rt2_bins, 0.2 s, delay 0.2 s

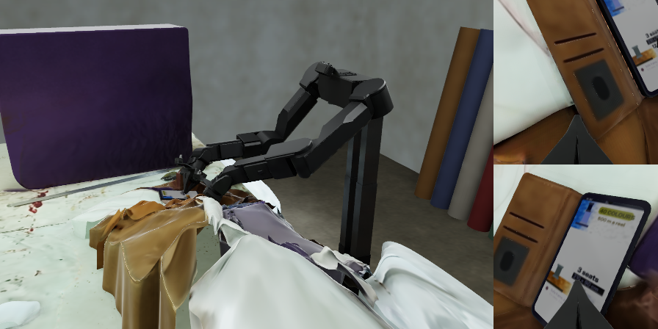R 637 -125 48, 55 45 -70, 40 -88 -25, 0. L 608 23 43, 50 -38 -78, -50 -86 10, 0. Camera 1047 1677 831, -33 -88 -34, -94 35 0

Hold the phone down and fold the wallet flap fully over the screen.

0 128 128 128 128 128 128 255 124 114 142 129 128 127 255
